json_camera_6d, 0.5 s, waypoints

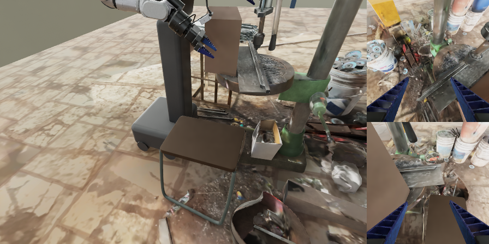R 141 -322 900, 83 53 19, -24 64 -73, 90. L 436 -709 1147, 63 77 -7, -68 51 -52, 89. Camera 498, -6 -77 -64
{"right": {"position": [0.141, -0.322, 0.900], "rotation": [0.507, -0.562, -0.654, -0.241, 0.636, -0.733], "gripper": 0.090}, "left": {"position": [0.436, -0.709, 1.147], "rotation": [0.368, -0.374, -0.851, -0.684, 0.511, -0.521], "gripper": 0.089}}

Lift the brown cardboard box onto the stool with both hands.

{"right": {"position": [0.132, -0.357, 0.904], "rotation": [0.330, -0.851, -0.408, 0.213, 0.488, -0.846], "gripper": 0.000}, "left": {"position": [0.379, -0.698, 1.161], "rotation": [0.301, -0.209, -0.931, -0.899, 0.263, -0.350], "gripper": 0.000}}
